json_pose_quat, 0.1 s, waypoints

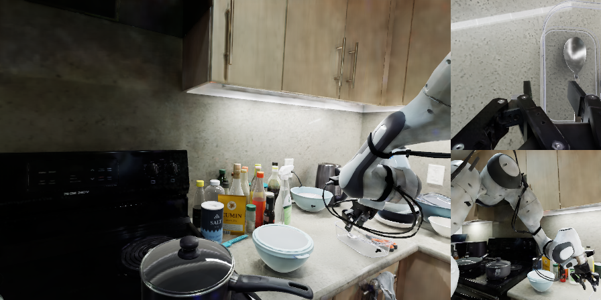R 636 -260 94, 37 -23 -90, -22 -96 15, 44. Camera 185 519 432, 88 -47 -10, -47 -88 4
{"arm": {"position": [0.636, -0.260, 0.094], "rotation": [0.098, 0.971, -0.095, 0.198], "gripper": 0.044}}

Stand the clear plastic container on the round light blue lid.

{"arm": {"position": [0.640, -0.261, 0.084], "rotation": [0.096, 0.971, -0.093, 0.197]}}
